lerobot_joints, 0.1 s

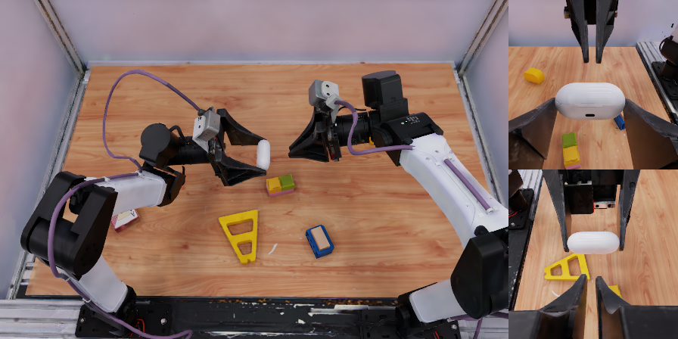R joints 19 83 71 -27 -67 -35, 283 -55 261, 0 97 -26, 100 0 -3, 12. L joints -23 95 42 73 66 -19, 285 13 236, 0 -99 14, -100 0 1, 69. Camera -160 -5 943, 50 3 -86, 2 -100 -3
{"right_j1.pos": 18.8, "right_j2.pos": 83.5, "right_j3.pos": 71.1, "right_j4.pos": -26.8, "right_j5.pos": -66.7, "right_j6.pos": -35.3, "right_grip.pos": 13, "left_j1.pos": -22.8, "left_j2.pos": 95.4, "left_j3.pos": 42.3, "left_j4.pos": 72.8, "left_j5.pos": 66.3, "left_j6.pos": -18.5, "left_grip.pos": 75}

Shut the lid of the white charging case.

{"right_j1.pos": 18.9, "right_j2.pos": 83.5, "right_j3.pos": 71.6, "right_j4.pos": -27.0, "right_j5.pos": -66.6, "right_j6.pos": -35.9, "right_grip.pos": 12, "left_j1.pos": -22.8, "left_j2.pos": 95.4, "left_j3.pos": 42.3, "left_j4.pos": 72.8, "left_j5.pos": 66.3, "left_j6.pos": -18.5, "left_grip.pos": 30}
